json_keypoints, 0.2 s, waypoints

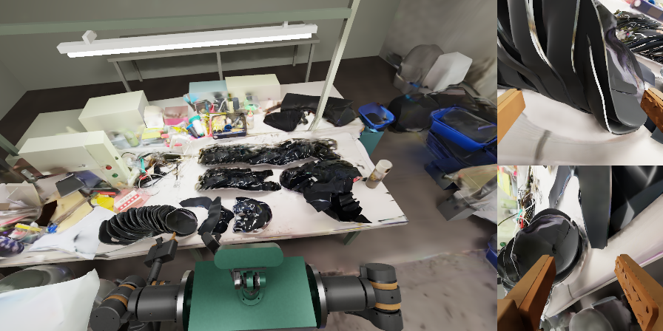R 344 217 91, 70 47 -53, -31 -46 -83, 36. L 358 430 90, 94 1 -35, 13 -94 33, 72. Camera -128 -4 1213, 65 -1 -76, -4 -100 -2
{"right": {"points": [259.8, 160.4, 154.7, 353.1, 230.2, 114.5, 335.4, 204.2, 67.8]}, "left": {"points": [245.4, 429.1, 132.2, 363.8, 387.5, 105.1, 351.7, 473.4, 75.3]}}

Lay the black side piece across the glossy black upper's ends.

{"done": true}
